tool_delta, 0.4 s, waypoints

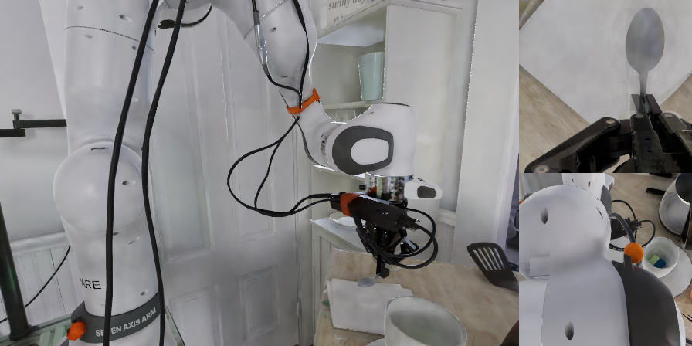R 251 333 499, 0 100 -1, -51 0 86, 6. Camera 390, -1 21 98, 100 4 0

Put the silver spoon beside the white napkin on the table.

R451445501500500451494
